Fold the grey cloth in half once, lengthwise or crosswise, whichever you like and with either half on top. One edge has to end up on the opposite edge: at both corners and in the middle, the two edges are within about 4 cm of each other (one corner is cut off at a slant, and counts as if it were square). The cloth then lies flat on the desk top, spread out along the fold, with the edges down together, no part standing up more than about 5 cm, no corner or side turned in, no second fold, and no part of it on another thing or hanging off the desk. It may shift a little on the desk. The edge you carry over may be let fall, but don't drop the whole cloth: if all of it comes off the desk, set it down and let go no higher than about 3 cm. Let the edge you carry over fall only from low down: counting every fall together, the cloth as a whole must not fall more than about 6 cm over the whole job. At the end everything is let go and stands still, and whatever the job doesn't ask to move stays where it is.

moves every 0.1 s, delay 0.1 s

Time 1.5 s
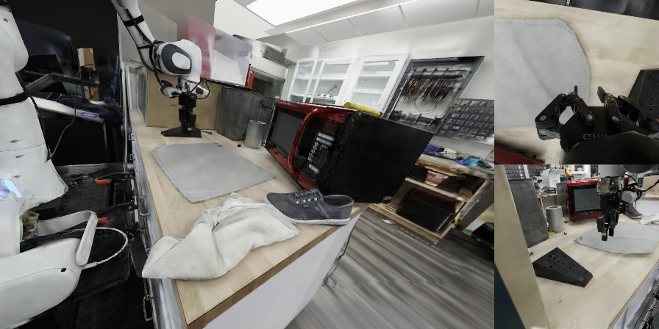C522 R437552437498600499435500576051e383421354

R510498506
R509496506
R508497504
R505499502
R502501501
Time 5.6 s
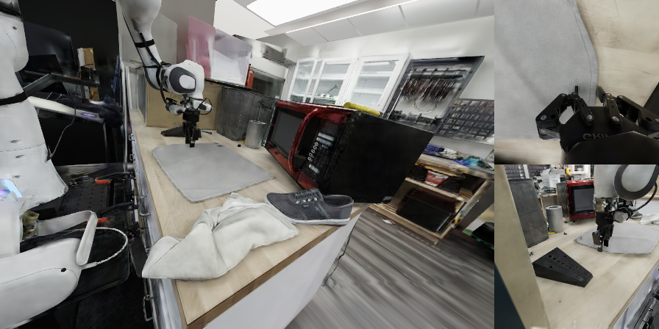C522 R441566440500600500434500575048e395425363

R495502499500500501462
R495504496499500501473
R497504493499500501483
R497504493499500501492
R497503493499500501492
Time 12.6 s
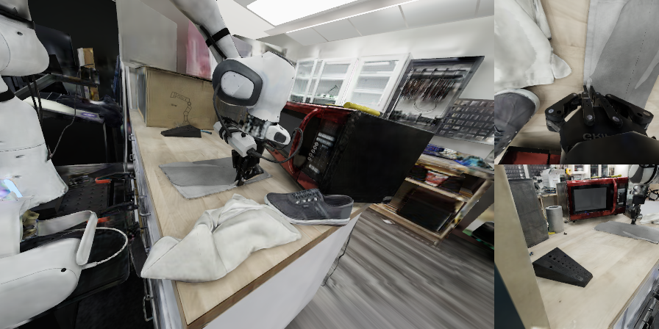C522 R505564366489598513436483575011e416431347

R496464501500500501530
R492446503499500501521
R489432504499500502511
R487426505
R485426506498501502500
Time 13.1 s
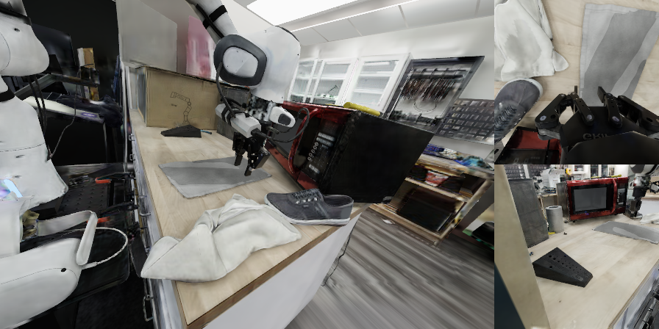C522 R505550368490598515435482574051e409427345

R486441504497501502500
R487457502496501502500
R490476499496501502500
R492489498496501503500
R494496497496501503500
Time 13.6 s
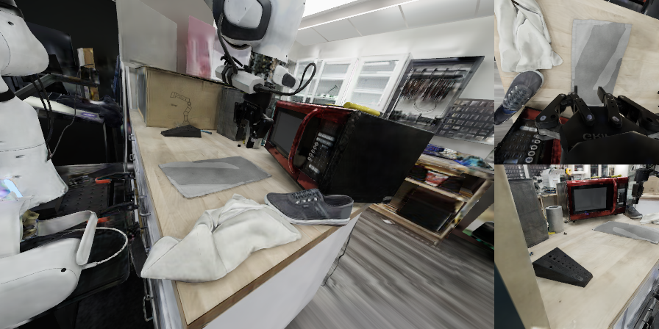C522 R503532371491598516434482573051e399423343

R495498496496501503500
R495498496496501503500
R496498496496501503500
R497497497497501502500
R499497498
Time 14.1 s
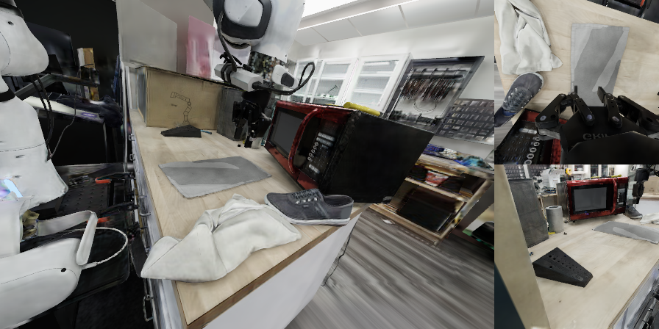C522 R502532370489598514435482574051e398423343

R500498498
hold
hold
hold
hold
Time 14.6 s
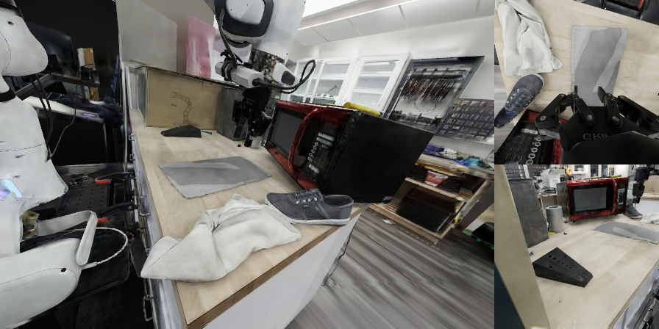C522 R501531370488599513436483575051e398423343

hold
hold
hold
hold
hold
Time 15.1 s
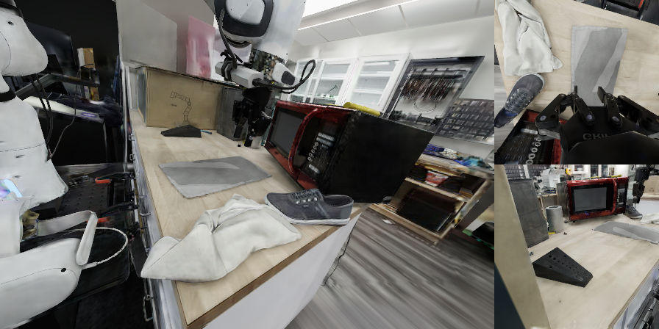C522 R501531370488599513436483574051e398423343

hold
hold
hold
hold
hold
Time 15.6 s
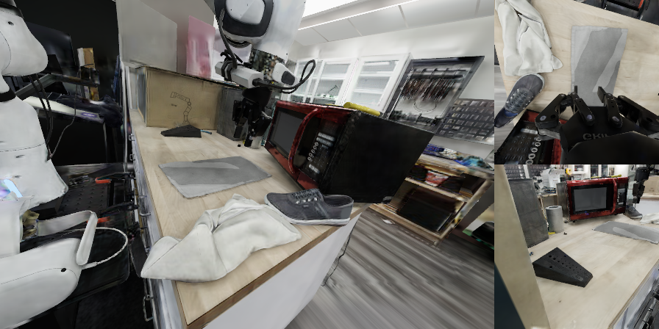C522 R501531370488599513436483574051e398423343

hold
hold
hold
hold
hold
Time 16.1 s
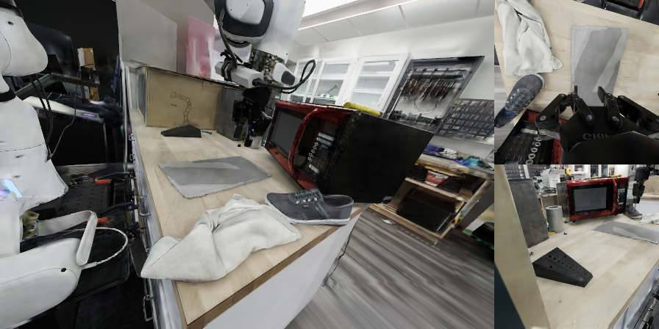C522 R501531370488599513436483574051e398423343

done
